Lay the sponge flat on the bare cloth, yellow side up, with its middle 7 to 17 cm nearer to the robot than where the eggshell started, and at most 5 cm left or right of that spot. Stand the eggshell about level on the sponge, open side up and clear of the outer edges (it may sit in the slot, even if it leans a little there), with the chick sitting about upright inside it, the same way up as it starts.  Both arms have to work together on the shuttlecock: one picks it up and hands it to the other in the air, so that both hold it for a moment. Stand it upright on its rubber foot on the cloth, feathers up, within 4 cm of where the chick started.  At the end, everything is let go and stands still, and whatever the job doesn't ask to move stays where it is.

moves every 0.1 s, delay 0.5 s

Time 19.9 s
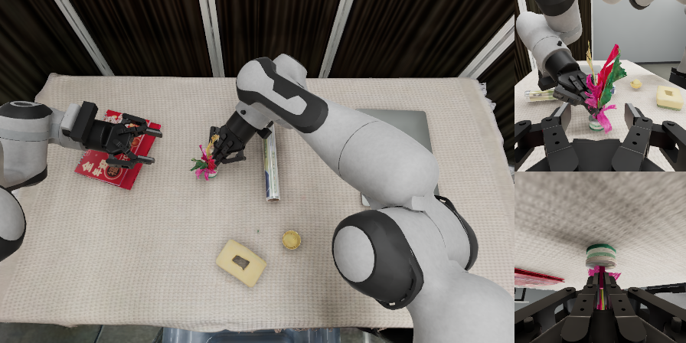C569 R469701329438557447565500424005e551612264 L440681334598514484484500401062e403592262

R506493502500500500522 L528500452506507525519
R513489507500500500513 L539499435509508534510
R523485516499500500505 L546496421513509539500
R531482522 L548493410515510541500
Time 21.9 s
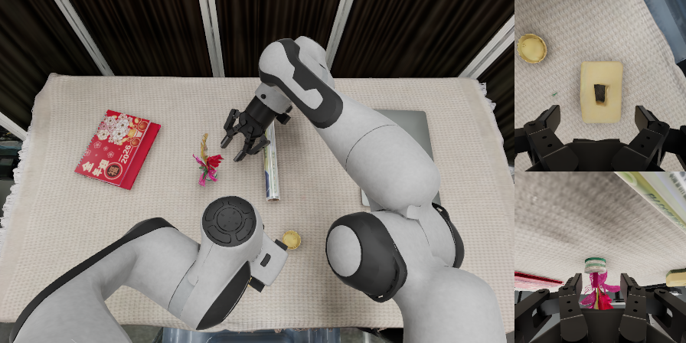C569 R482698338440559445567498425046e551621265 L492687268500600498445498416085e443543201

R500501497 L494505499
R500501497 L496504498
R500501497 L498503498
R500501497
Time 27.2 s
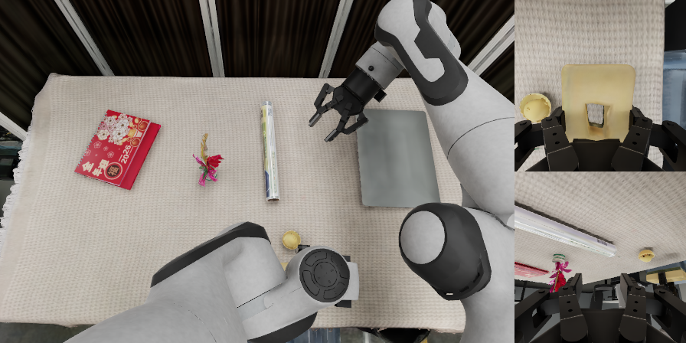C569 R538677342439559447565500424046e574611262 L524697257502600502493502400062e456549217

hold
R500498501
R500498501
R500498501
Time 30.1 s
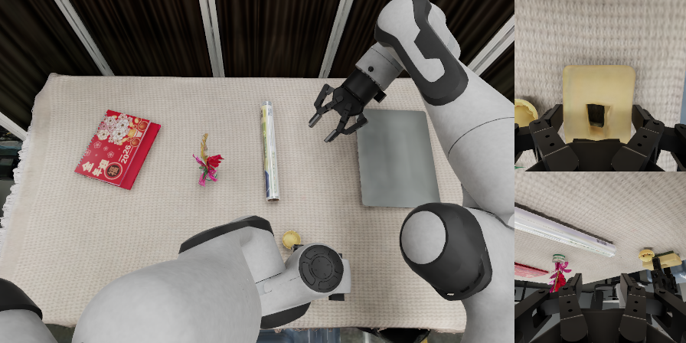C569 R538677342439559447565500424046e574611262 L523708258499600500495500400082e462556227

L486444522
L487455549500501502483
L490469569500501502483
L491488565499501502487
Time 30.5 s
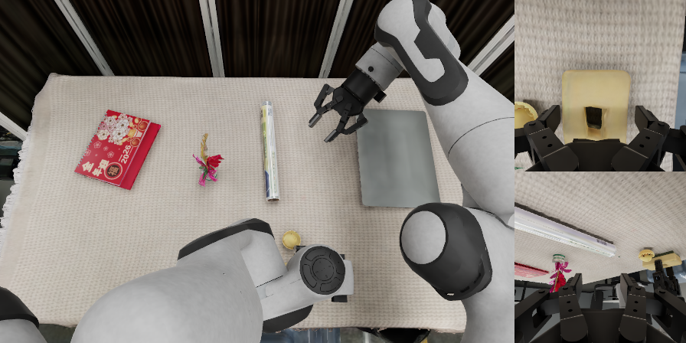C569 R538677342439559447565500424046e574611262 L525706257501600500496500400085e461554225

L492504553497501503500
L494511529497502503500
L497511512497503503500
L499506503497503503500
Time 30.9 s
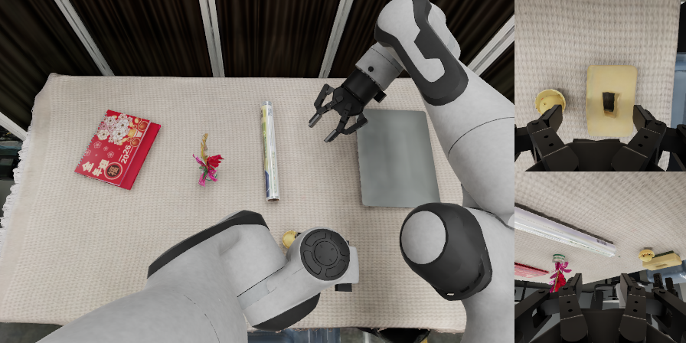C569 R538677342439559447565500424046e574611262 L524693265502600501496501400076e455550219

L499500501498503503500
L498497502499503502500
L497496501499503503500
L497497501499502502500
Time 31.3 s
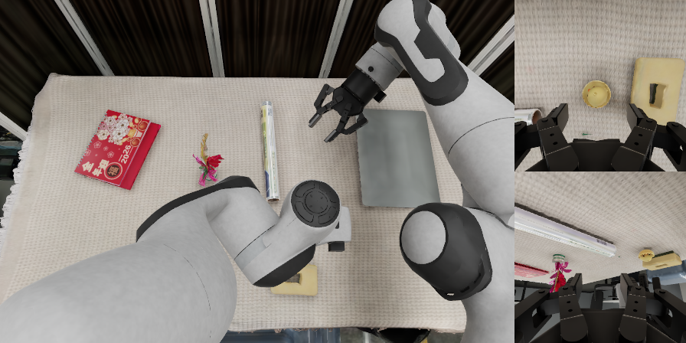C569 R538677342439559447565500424046e574611262 L522692280502600502497502400068e455552223

L497498500
L498499501
L498499500
hold
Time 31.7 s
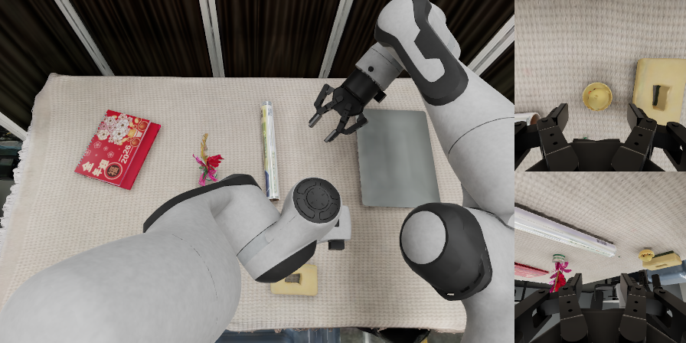C569 R538677342439559447565500424046e574611262 L522694281501600501496501400068e455553225

hold
hold
hold
L504515504
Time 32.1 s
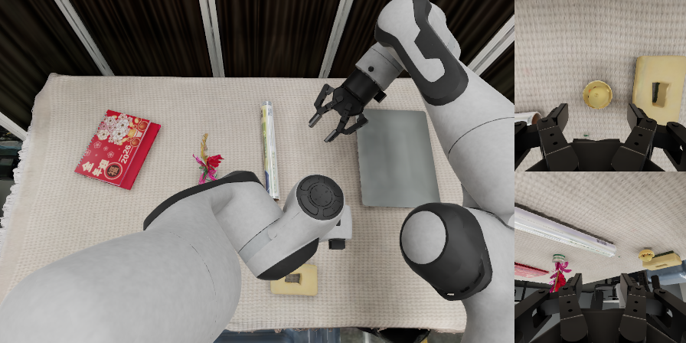C569 R538677342439559447565500424046e574611262 L522693281500600500495500400068e455553226

L509529508
L508541506
L508548504
L506543499
L504533496501498498500
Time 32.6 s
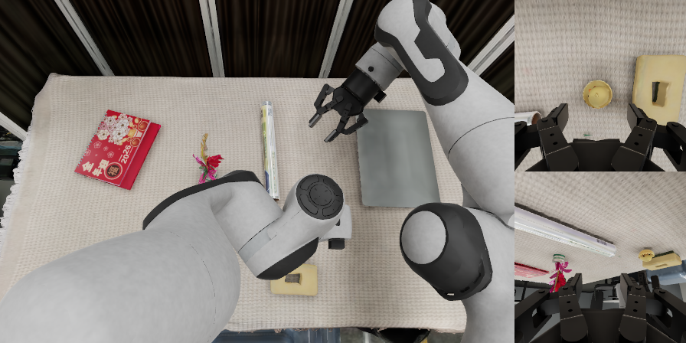C569 R538677342439559447565500424046e574611262 L522693281500600500495500400068e455553226

L505520498502498498500
L505510501502497498500
L506504502503497498500
L506502503503497498500
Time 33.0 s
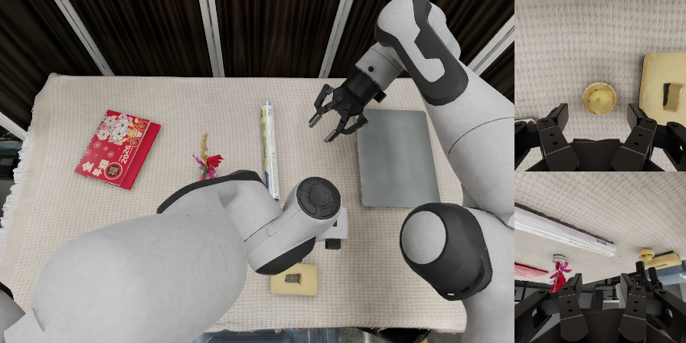C569 R538677342439559447565500424046e574611262 L521701282498600499493499400068e458557231

L506502503503498498500
L506502502502498498500
L504503501502498499460
L503503500501499499460
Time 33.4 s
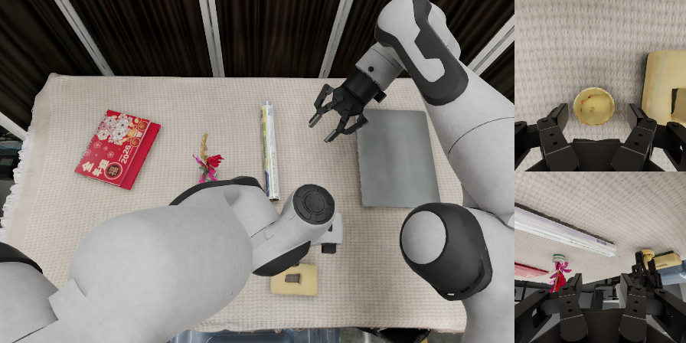C569 R538677342439559447565500424046e574611262 L521707280498600498493497400068e460560235

L501503500500499500460
L500503499500500500460
L499502500500500500460
L499502500500500500460
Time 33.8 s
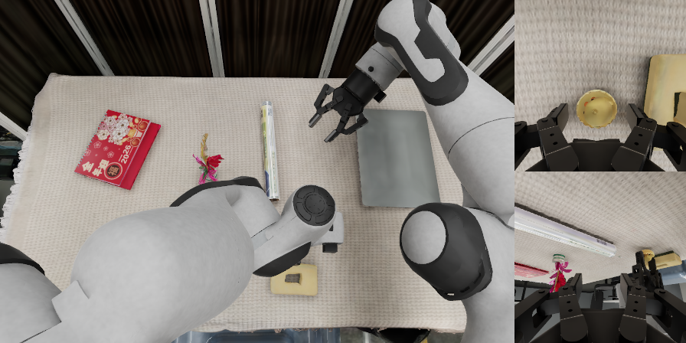C569 R538677342439559447565500424046e574611262 L522707281499600499494499400066e460560235

L495493496500500500460
L491483493
L492467481
L493451470
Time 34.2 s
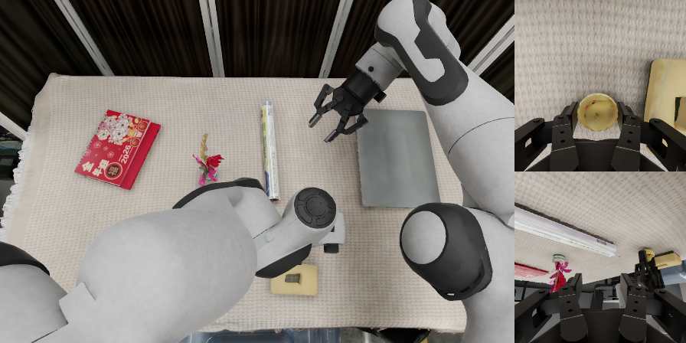C569 R538677342439559447565500424046e574611262 L523708281500600500495500400044e461560234

L498450450
L498455435
L494469434
L490481439499500503490
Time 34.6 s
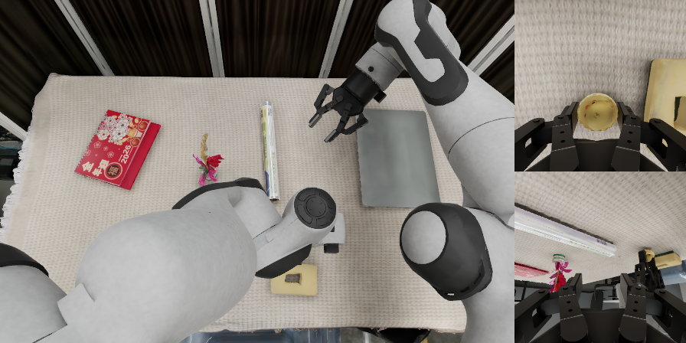C569 R538677342439559447565500424046e574611262 L523707281500600500495500400044e461559233

L487488459498499503490
L486492477498499502490
L487493490
L489493494
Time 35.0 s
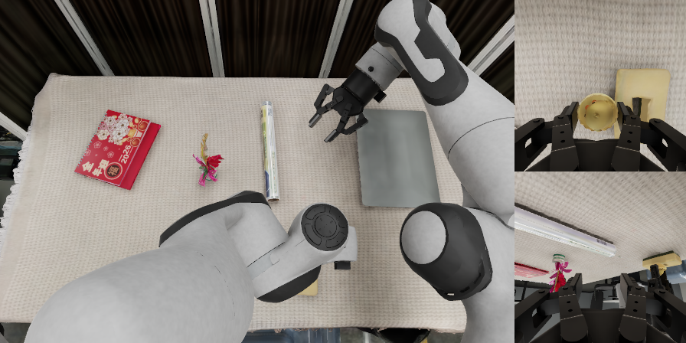C569 R538677342439559447565500424046e574611262 L526697270502600501494501400044e458553224

L490494495
L490494495
L491494496
L493495497
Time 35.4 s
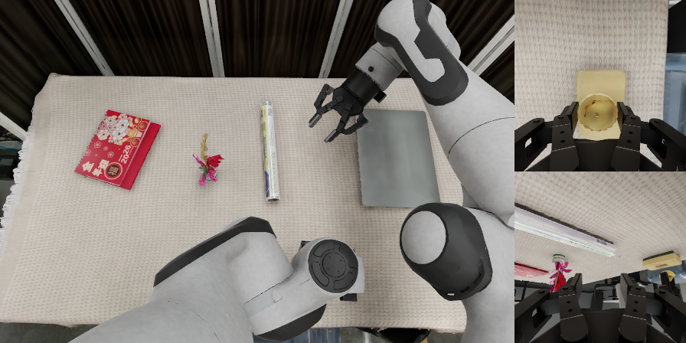C569 R538677342439559447565500424046e574611262 L526694259501600501494501400044e456549216

L496496498
L498498499
hold
hold
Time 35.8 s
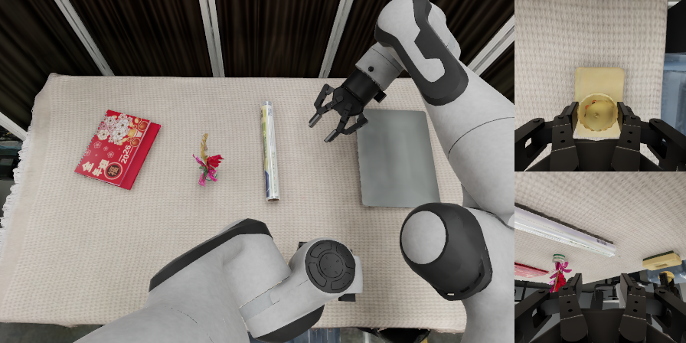C569 R538677342439559447565500424046e574611262 L525694258501600500496500400044e456549216

L501502501
L501502501
L502502500
L502502500
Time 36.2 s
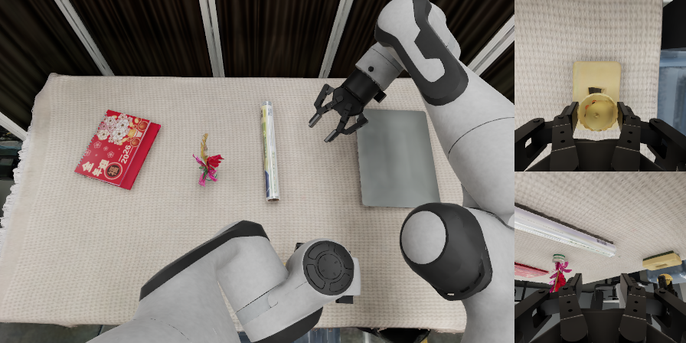C569 R538677342439559447565500424046e574611262 L523692257500600500495500400044e454548213

L502502500
L502502500
L502502500
L504507502502500494490
L506512504503500488490
L506516504504500484490
L502519503504500483490
L499519501504500488490
L499517500503500492490
L500513500502500496490
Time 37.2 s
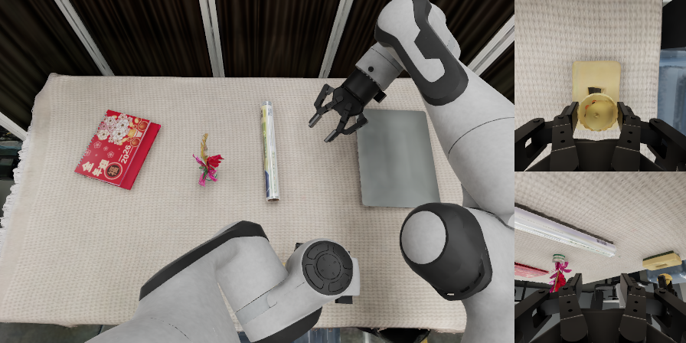C569 R538677342439559447565500424046e574611262 L523693257502600500495500400044e454548214

L500509500502500497490
L501505502502500497490
L502502501503501498490
L502501501503501498490
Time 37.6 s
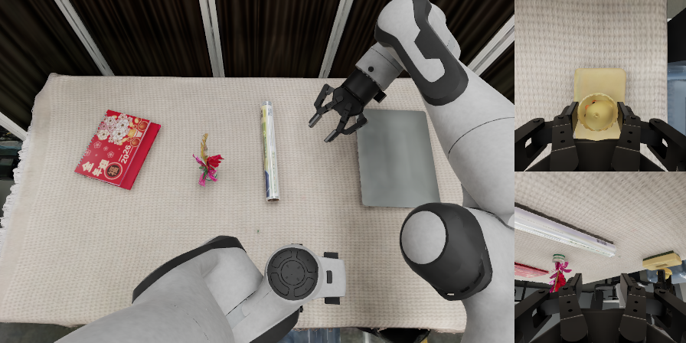C569 R538677342439559447565500424046e574611262 L524698258515599503495503400044e455550218

L502500501503501498490
L502500501502501498490
L501500501502501498490
hold
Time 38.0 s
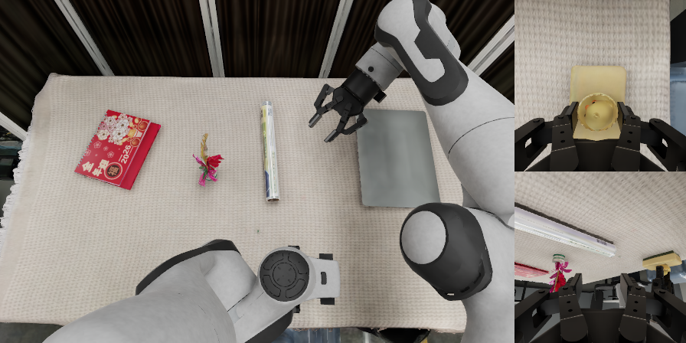C569 R538677342439559447565500424046e574611262 L523701257516599502496503400044e456551220

hold
L500501500501501500524
L501500500500500500524
L501500500500500500524
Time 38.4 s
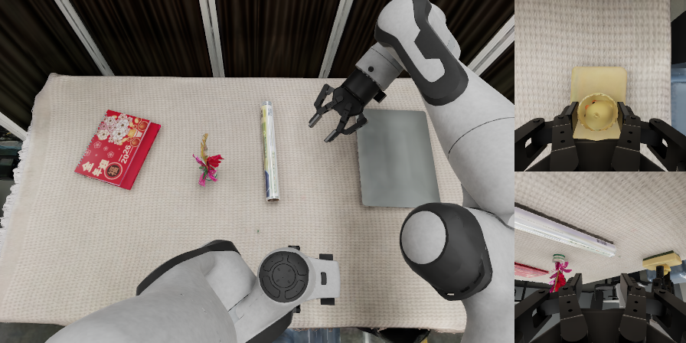C569 R538677342439559447565500424046e574611262 L524701258517598503496504400044e457551220

L501499500500499500517
L497491497499500504508
L494483495498500507500
L492471496497500513500
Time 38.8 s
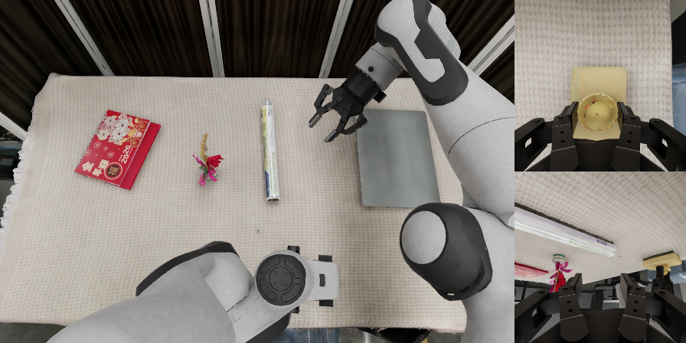C569 R538677342439559447565500424046e574611262 L524701258518598504495505400047e457551220

L493458498496499518500
L501448507497499515500
L507444516499498511500
L505458514499498507500
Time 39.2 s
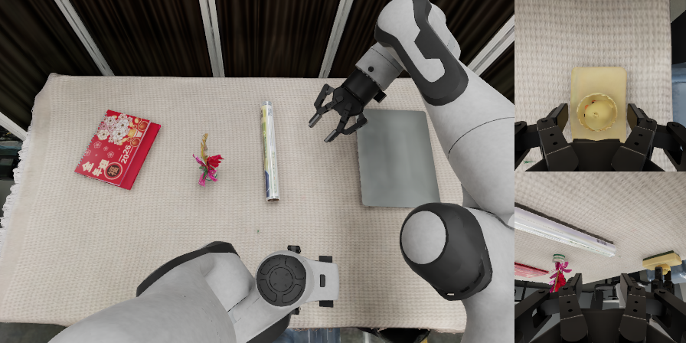C569 R538677342439559447565500424046e574611262 L523701257517598504494505400068e456551219

L501474508499497505500
L497488500498497504500
L496495497498498503500
L496496496498498503500
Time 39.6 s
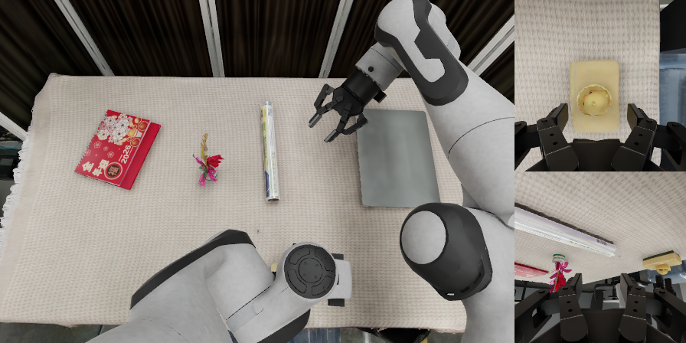C569 R538677342439559447565500424046e574611262 L523692257505600501492501400068e454548213

L497496497498498503500
L498495498498498502500
L500495499
L501496499
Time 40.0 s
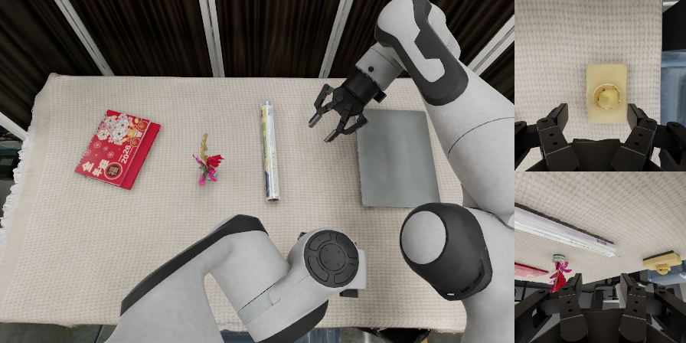C569 R538677342439559447565500424046e574611262 L524685261502600502492502400068e451546209

L501497499
L501499498
L501500498
hold
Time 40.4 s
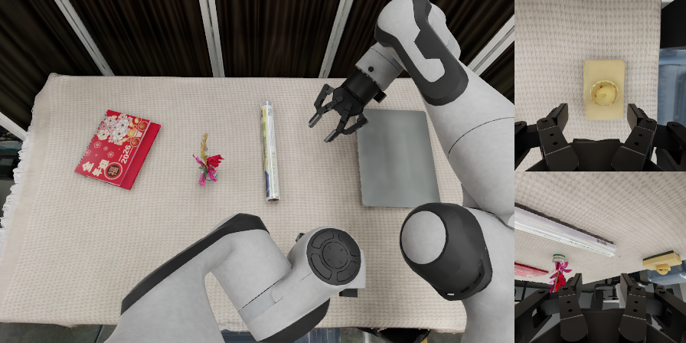C569 R538677342439559447565500424046e574611262 L523685260500600500493500400068e451546209

hold
hold
hold
hold
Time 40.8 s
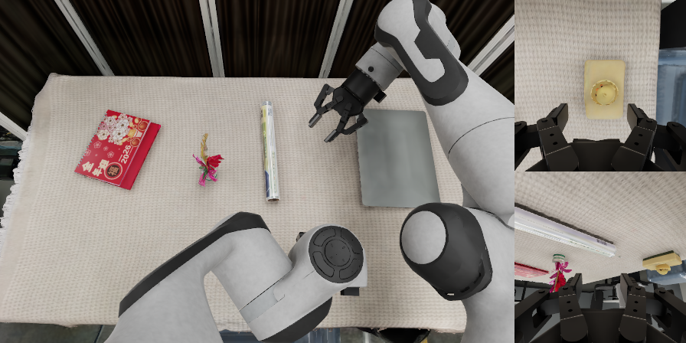C569 R538677342439559447565500424046e574611262 L523684260499600500494500400068e451546208

hold
hold
hold
hold
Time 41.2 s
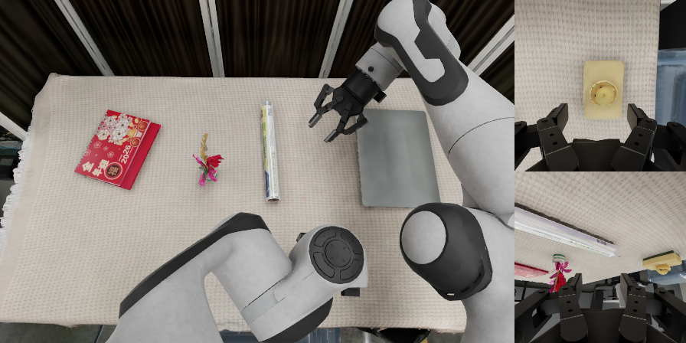C569 R538677342439559447565500424046e574611262 L524684260500600500495500400068e451546208

hold
hold
hold
hold
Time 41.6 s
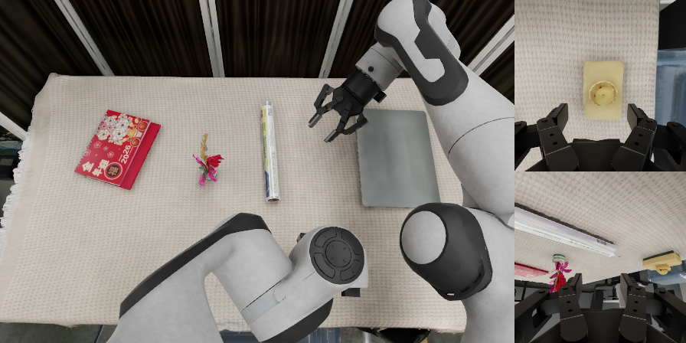C569 R538677342439559447565500424046e574611262 L524684260500600500494500400068e451546208

hold
hold
hold
hold
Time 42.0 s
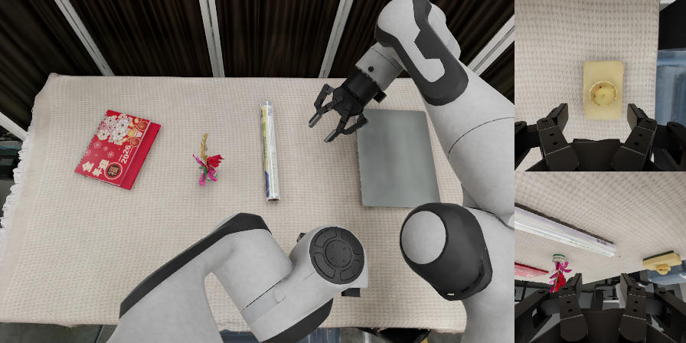C569 R538677342439559447565500424046e574611262 L524684260500600500494500400068e451546208

done
